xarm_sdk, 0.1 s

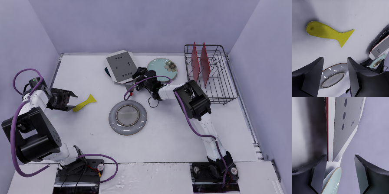R 545 63 38, 70 63 -35, 26 23 94, 50. L 302 394 90, 48 -8 -87, 86 -15 49, 44. Camera -129 14 855, 52 1 -85, 3 -100 1
right.set_servo_cartesian([545.3, 62.5, 37.7, 110.3, 0.0, 131.9])
right.set_gripper_position(478)
left.set_servo_cartesian([302.2, 393.9, 89.8, 150.9, 0.0, 80.2])
left.set_gripper_position(420)

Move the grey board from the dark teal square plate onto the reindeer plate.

right.set_servo_cartesian([542.8, 66.6, 38.0, 110.4, 0.1, 132.7])
right.set_gripper_position(475)
left.set_servo_cartesian([302.0, 393.8, 89.7, 151.0, 0.1, 80.2])
left.set_gripper_position(423)
